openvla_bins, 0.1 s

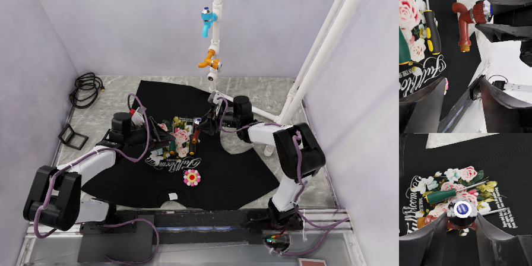R 3 -40 981, -94 -11 32, 29 -75 59, 37. L -118 26 917, 77 -18 62, 50 -43 -75, 50. Camera 945, 3 -53 -85

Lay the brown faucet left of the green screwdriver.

125 129 128 128 125 129 0 128 128 128 128 129 128 149
